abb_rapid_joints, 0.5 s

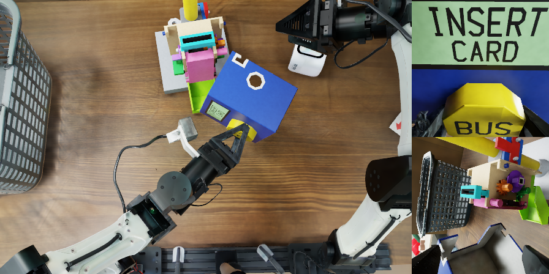R joints -2 113 122 -78 -59 5, 419 -123 332, 22 84 -49, 20 -53 -83, 69. L joints -51 69 19 49 -7 -80, 250 -26 242, 72 -69 0, -13 -14 98, 56. Camera 44 41 903, 29 0 -96, -2 -100 0
T_ROB_R: MoveAbsJ [-2.2,112.7,121.9,-78.4,-58.6,4.8], vmax, fine, tool0;
T_ROB_R: g_MoveTo 69.0;
T_ROB_L: MoveAbsJ [-51.4,68.9,19.1,49.1,-7.3,-79.9], vmax, fine, tool0;
T_ROB_L: g_MoveTo 55.5;

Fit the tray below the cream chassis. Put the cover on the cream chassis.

T_ROB_R: MoveAbsJ [0.4,116.0,122.0,-75.9,-52.8,9.0], vmax, fine, tool0;
T_ROB_R: g_MoveTo 69.6;
T_ROB_L: MoveAbsJ [-55.8,72.4,21.9,38.9,-26.1,-68.2], vmax, fine, tool0;
T_ROB_L: g_MoveTo 15.3;
